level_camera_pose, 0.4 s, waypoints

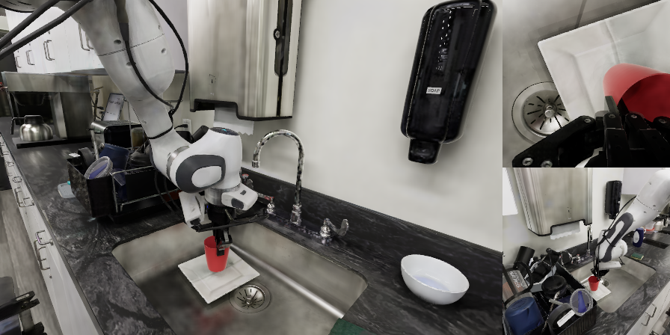R -70 433 635, -4 99 10, -35 -11 93, 4. Camera 399, 1 28 96, 100 -4 0
R482608409496599510465489593004

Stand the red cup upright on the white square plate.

R483616410495599512466487593000
